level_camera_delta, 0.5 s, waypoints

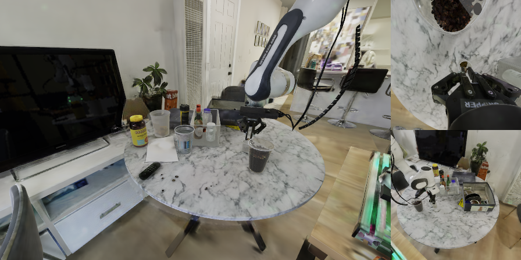R 263 366 652, 1 100 0, -95 1 31, 17. Camera 442, 0 45 89, 100 0 0

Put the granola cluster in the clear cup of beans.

R499512500500500500499
